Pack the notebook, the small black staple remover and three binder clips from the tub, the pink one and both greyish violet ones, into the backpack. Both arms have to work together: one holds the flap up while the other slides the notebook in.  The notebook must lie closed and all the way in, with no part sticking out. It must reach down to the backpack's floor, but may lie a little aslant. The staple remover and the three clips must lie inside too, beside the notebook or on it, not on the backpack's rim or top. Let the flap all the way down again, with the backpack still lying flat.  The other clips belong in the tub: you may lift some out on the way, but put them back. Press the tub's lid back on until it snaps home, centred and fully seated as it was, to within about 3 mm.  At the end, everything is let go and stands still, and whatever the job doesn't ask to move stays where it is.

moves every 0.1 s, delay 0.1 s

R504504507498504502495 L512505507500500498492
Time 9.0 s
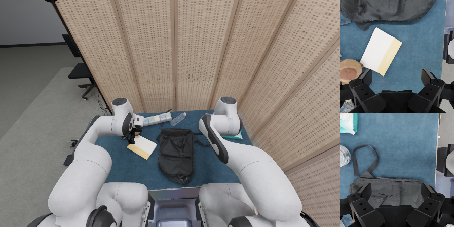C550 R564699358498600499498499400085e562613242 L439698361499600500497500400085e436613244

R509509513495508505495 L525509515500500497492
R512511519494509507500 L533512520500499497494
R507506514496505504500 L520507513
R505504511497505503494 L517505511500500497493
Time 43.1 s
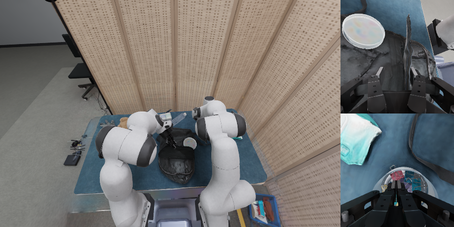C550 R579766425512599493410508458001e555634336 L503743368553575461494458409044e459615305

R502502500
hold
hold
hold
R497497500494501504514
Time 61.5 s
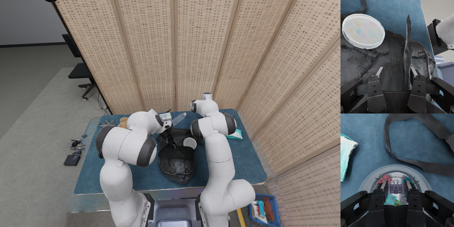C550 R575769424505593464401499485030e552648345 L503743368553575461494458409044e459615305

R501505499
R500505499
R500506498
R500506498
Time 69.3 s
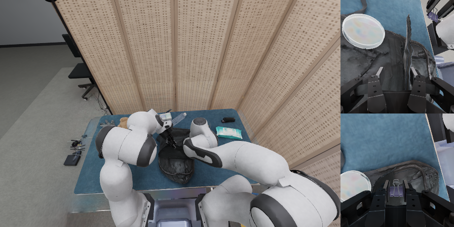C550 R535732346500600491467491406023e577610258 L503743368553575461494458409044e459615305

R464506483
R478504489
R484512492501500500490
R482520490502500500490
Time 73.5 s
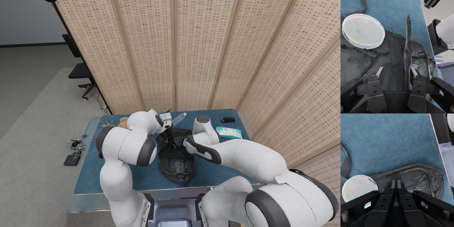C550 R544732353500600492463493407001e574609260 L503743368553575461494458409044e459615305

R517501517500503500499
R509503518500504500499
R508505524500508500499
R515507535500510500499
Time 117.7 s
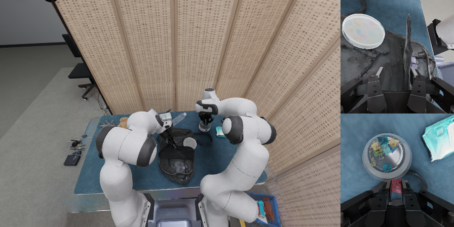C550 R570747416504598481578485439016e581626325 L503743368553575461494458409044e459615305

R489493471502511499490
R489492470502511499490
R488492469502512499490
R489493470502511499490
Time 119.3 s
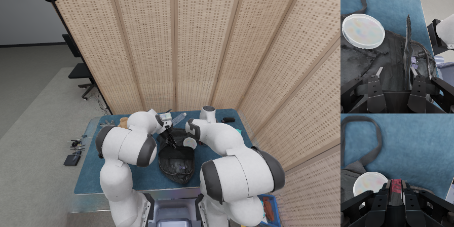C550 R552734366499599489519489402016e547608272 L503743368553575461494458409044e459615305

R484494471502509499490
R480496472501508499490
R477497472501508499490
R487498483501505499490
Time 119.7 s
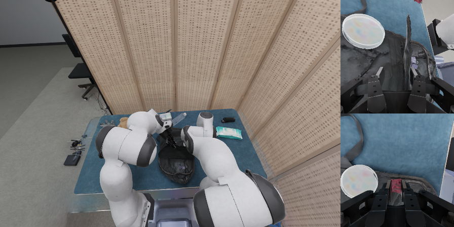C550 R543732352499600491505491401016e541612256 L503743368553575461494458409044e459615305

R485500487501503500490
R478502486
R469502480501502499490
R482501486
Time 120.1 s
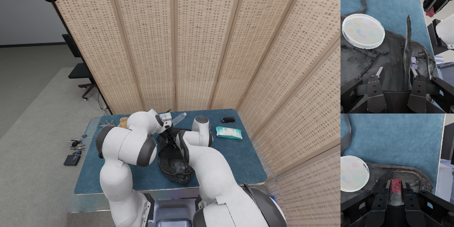C550 R535732347499600491503491400016e540614248 L503743368553575461494458409044e459615305

R483503490
R477506490
R466507486
R479504491
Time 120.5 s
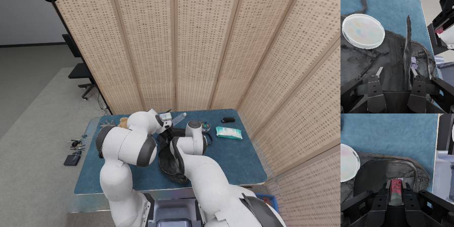C550 R524734340500600491502491400016e541616243 L503743368553575461494458409044e459615305

R486511495502501500490
R484520495503501501490
R473526491503500500490
R484514495
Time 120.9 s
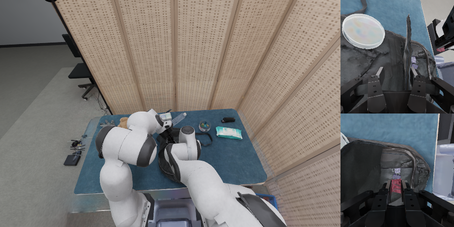C550 R517741337499600494502494400016e541615244 L503743368553575461494458409044e459615305

R490517500502501500490
R490525502504501500490
R484536499504500499490e494490539
R492521500503500499490
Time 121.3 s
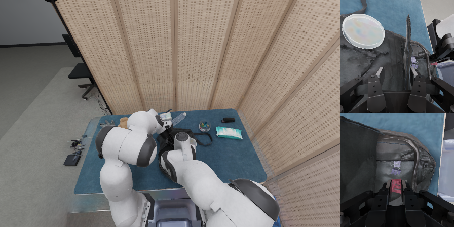C550 R511751336500600497502497400016e541613254 L503743368553575461494458409044e459615305

R496519503
R495526502502500500490
R494525500
R499521502
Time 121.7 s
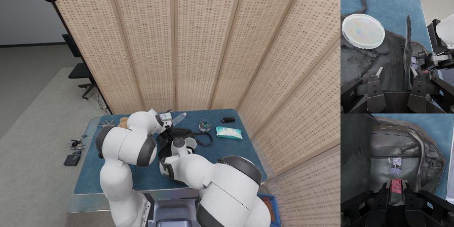C550 R508760336499600498502499400016e540610269 L503743368553575461494458409044e459615305

R503522503
R499517500501500500514
R499507502501501501507e509500523
R499501501501501501507
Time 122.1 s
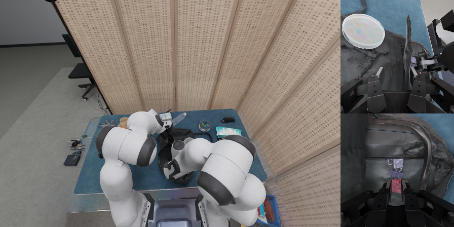C550 R509765337499600499501499400024e542609284 L503743368553575461494458409044e459615305

hold
hold
R503501502
R502501501
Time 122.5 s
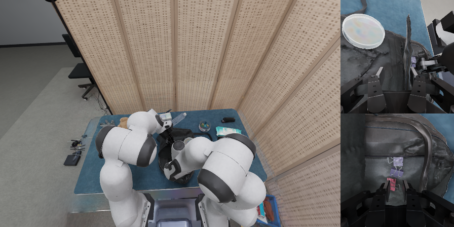C550 R509766337500600499501500400023e543609285 L503743368553575461494458409044e459615305

hold
hold
hold
hold
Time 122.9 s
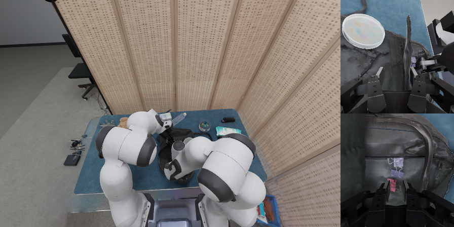C550 R509766336500600500501500400023e542609284 L503743368553575461494458409044e459615305

R501482501
R500464500
R504444501499499500505e485510385
R502428503498499503505e494517374
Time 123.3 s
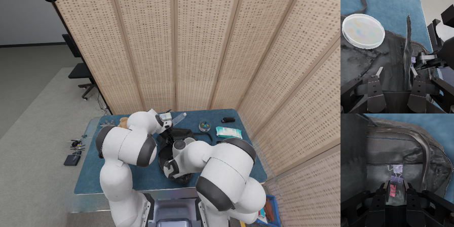C550 R514761337505600499500499400025e541611270 L503743368553575461494458409044e459615305

R509424504494501507510e506520396
R520432504491504508507e509517434
R530463509490509507506
R530489515491513506500
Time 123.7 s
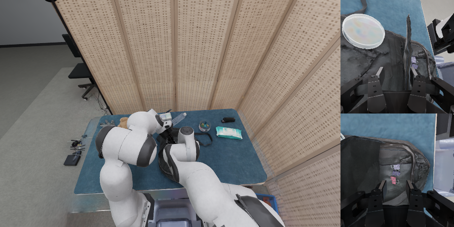C550 R521736339496599489493489401035e541616245 L503743368553575461494458409044e459615305

R523497517492514506500
R520497515493514505500
R518500514493515505500
R520501515493515506500
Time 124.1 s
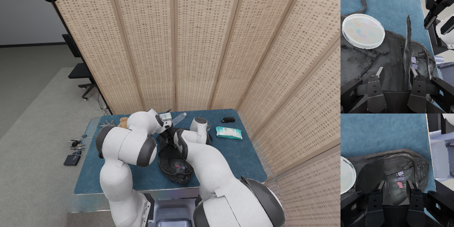C550 R530736346484597481472477407036e541611257 L503743368553575461494458409044e459615305

R521501516492515506500
R519500516493515506500
R519500516493514506500
R519500516493515506500
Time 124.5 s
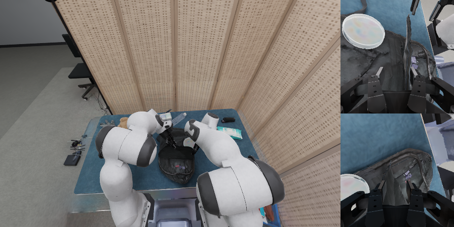C550 R539737353470592476454464419036e547608272 L503743368553575461494458409044e459615305

R520501516493515506500
R520501516493514506500
R520500516493514506500
R519499517493515506500
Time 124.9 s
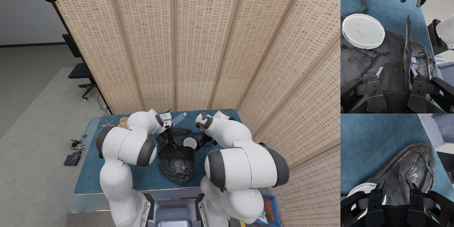C550 R548738360456586475440451436036e556608284 L503743368553575461494458409044e459615305

R520500516493515506500
R519500516493515506500
R520500517493515506500
R520500517493514506500
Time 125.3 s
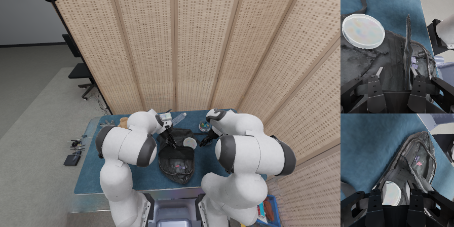C550 R556739366444580478432440458036e567609294 L503743368553575461494458409044e459615305

R518502518493514507500
R516504519493514508500
R512509521493512511500
R509513522493510512500
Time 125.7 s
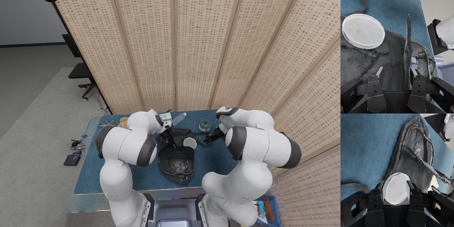C550 R563742374431570482433429479036e579614304 L503743368553575461494458409044e459615305

R502519523495506514500
R497519520497503513500
R495516517498501511500
R496511513499500508500
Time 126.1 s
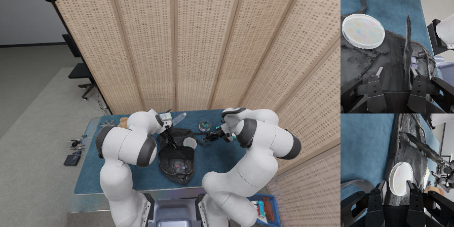C550 R562751381418555483446417489036e593624315 L503743368553575461494458409044e459615305

R496507511499500507500
R496506508499500506500
R497505507500500505500
R498504507500500504500
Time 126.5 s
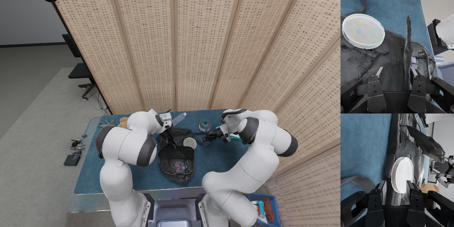C550 R561755384414548482453412491036e599631321 L503743368553575461494458409044e459615305

R498503506500500503500
R498503506500500503500
R498503506500500504500
R499502506500500504500
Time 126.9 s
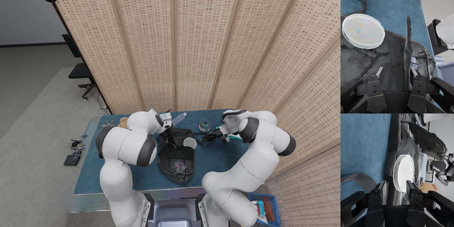C550 R560757386412544482457410492036e601635323 L503743368553575461494458409044e459615305

R500501504
R500498502
R500496501
R500496501
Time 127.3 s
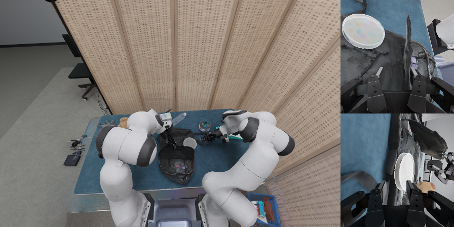C550 R560758386411542482459409492036e602637324 L503743368553575461494458409044e459615305

R500498501
hold
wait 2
R492504499
R484508497
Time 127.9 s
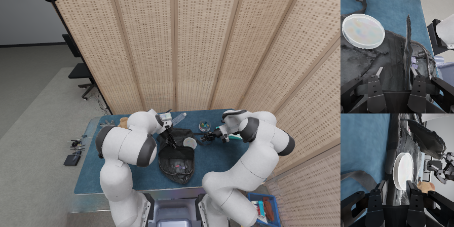C550 R559757386411542482459409492036e602637325 L503743368553575461494458409044e459615305

R479513495
R481512496
R485507497
R486504498
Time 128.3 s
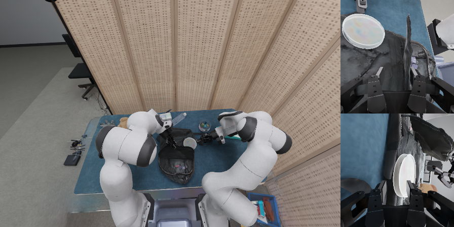C550 R551761384411542481459409492036e600637326 L503743368553575461494458409044e459615305

R486502498
R487501497
R491496498
R494492498
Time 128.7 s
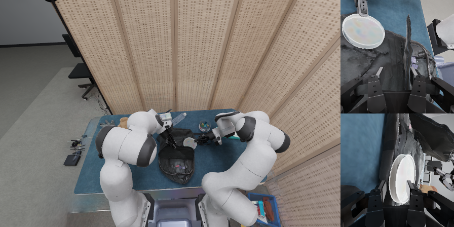C550 R546762383411541481459409492036e599636326 L503743368553575461494458409044e459615305

R497489499
R498487499
R498485499499500502494
R498484499499500504494
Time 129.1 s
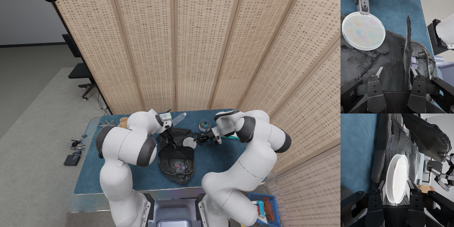C550 R544756383411541481460409492034e597634324 L503743368553575461494458409044e459615305

R498485499499500504490
R498485500500500504494
R498490500500500502472
R499497500500500501476
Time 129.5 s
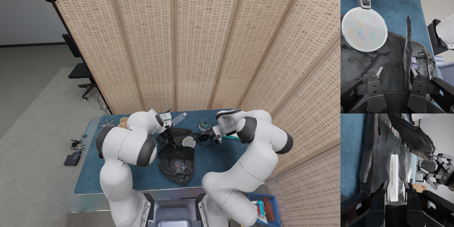C550 R543751383409536481465407492020e597632323 L503743368553575461494458409044e459615305

R500501499500500500480
R500501499500500500487
R501500500500500500487
R501500500500500500487
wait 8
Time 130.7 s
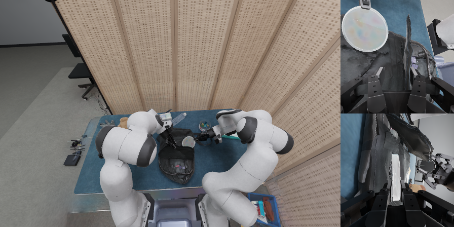C550 R544751383409536481465407493013e597631322 L503743368553575461494458409044e459615305

R501489501
R502478503
R512478513500502501490
R520488522500503501490
R519498519499503502490
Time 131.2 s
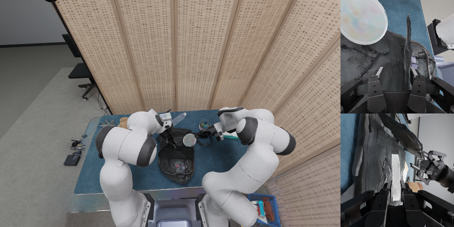C550 R549744389408535484466406494013e597631321 L503743368553575461494458409044e459615305

R518499518499502502490
R519496522500502502490
R519496521
R520499519499501502490
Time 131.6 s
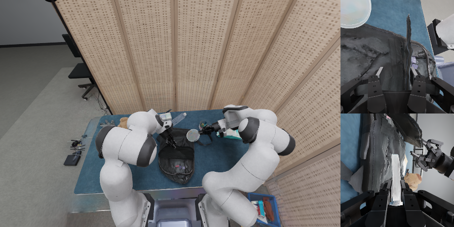C550 R557743398407533486468406495013e602636324 L503743368553575461494458409044e459615305

R520500521499502502490
R517498520
R518500519500502501490
R520501521500502501490
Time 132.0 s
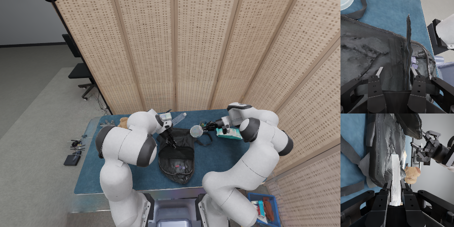C550 R563743405406531489469405497013e605642327 L503743368553575461494458409044e459615305

R517500519
R517501519499501502490
R518502522499502501490
R517501518
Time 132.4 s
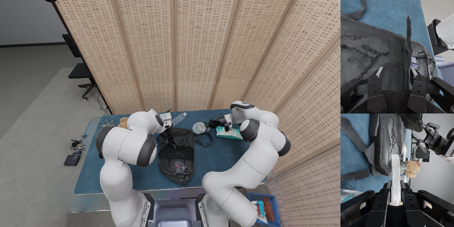C550 R571744415405530492470405498013e608649330 L503743368553575461494458409044e459615305

R516502516500501501490
R514503517500502501490
R516503519
R509501509
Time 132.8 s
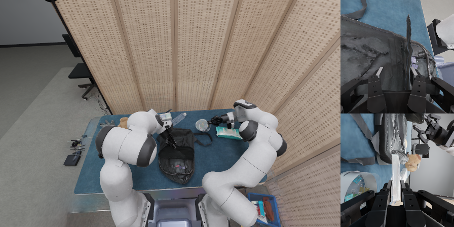C550 R578746422404529495471404499013e610656332 L503743368553575461494458409044e459615305

R506500507500500501490
R505500508
R508501510
R506501507500501500490
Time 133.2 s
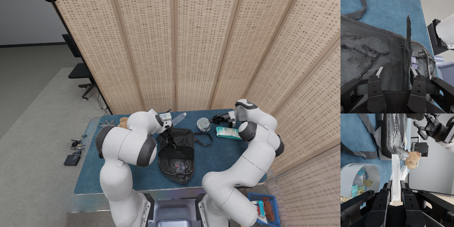C550 R581746425404528496472404499013e611660334 L503743368553575461494458409044e459615305

R504500506
R503499505
R504500506
R504501506500500501490
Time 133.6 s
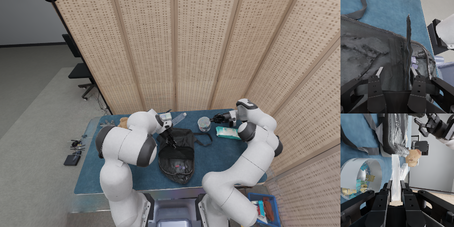C550 R583746428404528497472404499013e612663335 L503743368553575461494458409044e459615305

R503500504
R501499502
hold
hold
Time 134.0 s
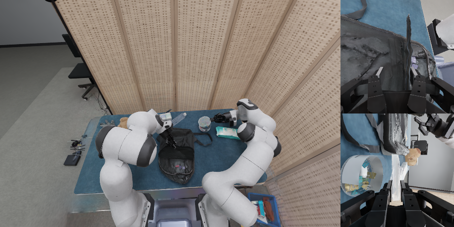C550 R584747429404528497472404499013e612665335 L503743368553575461494458409044e459615305

hold
hold
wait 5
R503505501
R505509501
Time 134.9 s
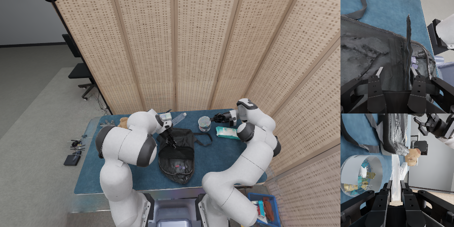C550 R584747429404528497472404499013e612666336 L503743368553575461494458409044e459615305

R506510502
R503509501
R501507501
R500506500
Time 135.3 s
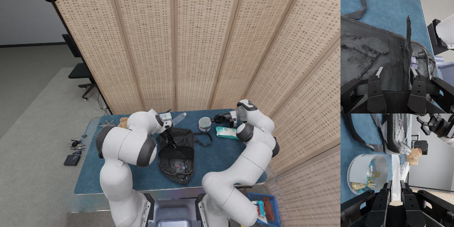C550 R585750429404527497473404499013e612669336 L503743368553575461494458409044e459615305

R501506500
R503505500
R504503500
R504502500
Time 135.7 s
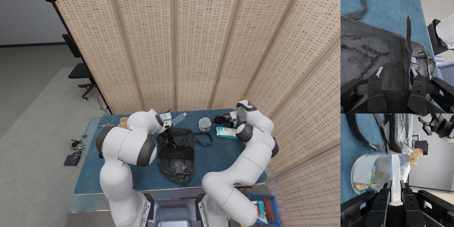C550 R586752429404528497472404499013e612670337 L503743368553575461494458409044e459615305

R503501500500500500514
R502501500500500500511
R501501500500500500511
hold
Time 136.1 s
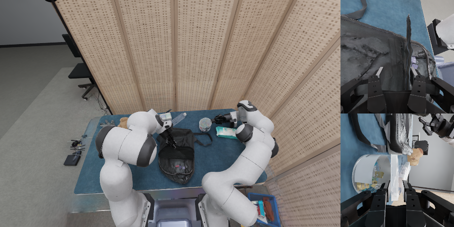C550 R586752429404528497472404499024e613671337 L503743368553575461494458409044e459615305

hold
hold
hold
hold
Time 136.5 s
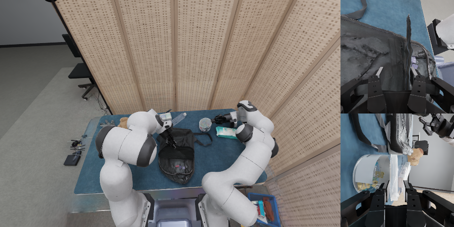C550 R586752429404528497472404499024e613671337 L503743368553575461494458409044e459615305

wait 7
R507498500
R514496500
R512493500500500494500
R504493499499500489500
